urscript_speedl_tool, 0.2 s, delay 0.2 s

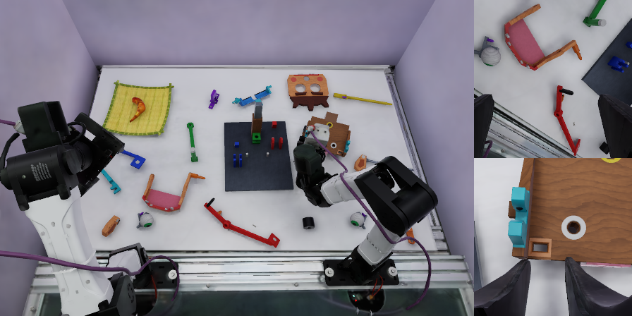R 240 899 543, 23 30 93, 97 -3 -24, 26. L -278 623 338, -13 79 59, 63 -39 67, 82. Camera 954, 1 87 49, 100 -1 0

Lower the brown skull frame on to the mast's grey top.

speedl(in_tool([-0.003, -0.001, 0.002, 0.01, 0.01, -0.01]), a=5) # right
rq_move(173) # right
speedl(in_tool([0.000, 0.000, 0.000, 0.00, 0.00, 0.00]), a=5) # left
rq_move(0) # left
